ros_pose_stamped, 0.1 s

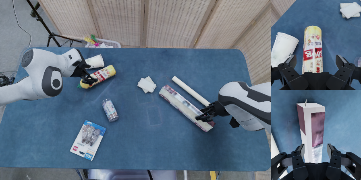R 458 -323 79, -6 46 -89, -74 58 34, 50. L 625 238 113, 30 -44 -85, -82 -57 0, 85. Camera 242 -17 877, 37 3 -93, 8 -100 0
right_pose: {position: {x: 0.4578, y: -0.3228, z: 0.0790}, orientation: {x: -0.399, y: 0.886, z: 0.226, w: 0.070}}
right_gripper: {position: 0.0498}
left_pose: {position: {x: 0.6255, y: 0.2377, z: 0.1126}, orientation: {x: 0.852, y: -0.446, z: 0.242, w: 0.130}}
left_gripper: {position: 0.0849}

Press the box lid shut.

right_pose: {position: {x: 0.4730, y: -0.3338, z: 0.0733}, orientation: {x: -0.417, y: 0.898, z: 0.138, w: 0.035}}
right_gripper: {position: 0.0499}
left_pose: {position: {x: 0.6256, y: 0.2377, z: 0.1127}, orientation: {x: 0.851, y: -0.446, z: 0.243, w: 0.130}}
